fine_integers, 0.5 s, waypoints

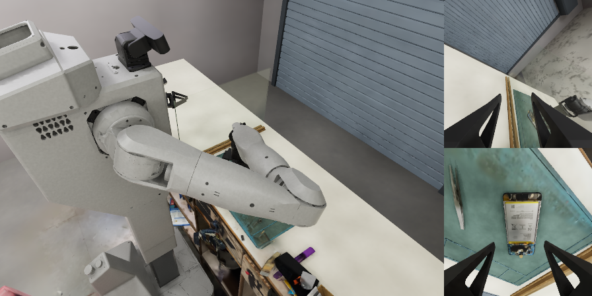R 414 -84 305, 1 -2 -100, -59 81 -2, 89. L 379 302 479, 94 -32 -6, -20 -73 65, 54. Camera -111 -728 1214, 41 60 -68, 82 -57 0
41358,-8354,30537,-9736,29853,-259,8864,37902,30241,47866,18651,3613,15457,5393

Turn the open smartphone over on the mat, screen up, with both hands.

41407,-7515,26059,-9802,29791,-124,8998,37908,30243,47871,18655,3608,15457,5448
